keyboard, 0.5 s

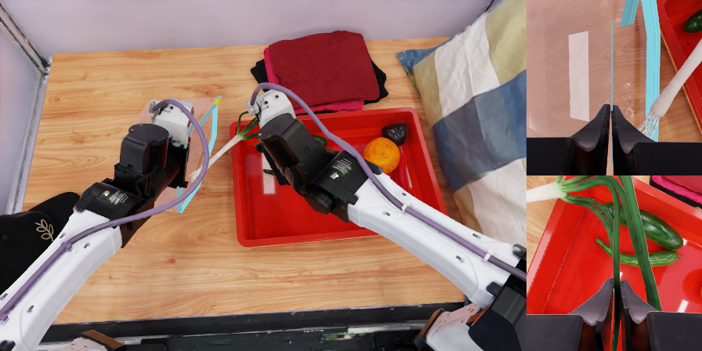R 40 684 341, -25 67 70, 87 -16 46, 5. L -161 706 347, 18 61 77, 96 5 -26, 1. Camera 866, 0 92 40, 100 0 0

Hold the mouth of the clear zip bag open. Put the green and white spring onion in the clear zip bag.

R> a35 f21 w2 q1 x5 L> x1
